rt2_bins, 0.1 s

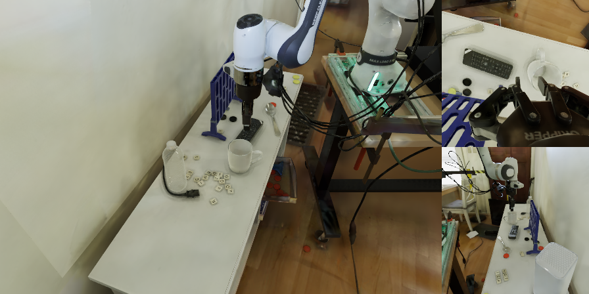R 485 260 157, -1 1 -100, 12 99 1, 40. Camera 566 1070 825, 1 -72 -69, -100 0 -1

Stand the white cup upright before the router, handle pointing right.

0 134 143 125 127 126 112 138
